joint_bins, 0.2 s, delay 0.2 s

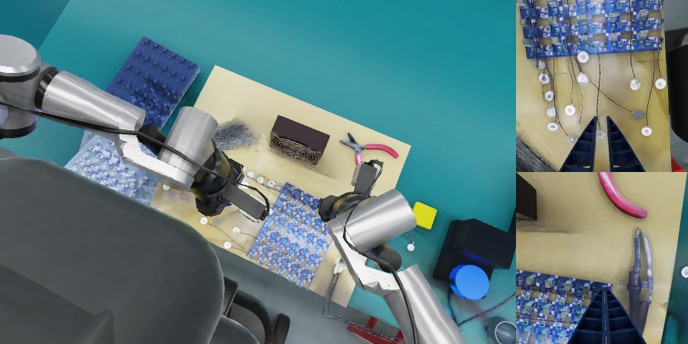R joints -21 -54 42 -111 144 -72 136, 314 -241 26, 21 2 -98, 9 -100 0, 0. L joints -60 35 -82 -106 -123 -62 -79, 243 0 39, -3 -26 -97, -99 13 -1, 12. Camera 147 -111 893, 20 9 -98, 41 -91 0

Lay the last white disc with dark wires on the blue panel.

128 128 128 128 128 128 128 0 134 140 127 118 122 131 123 33
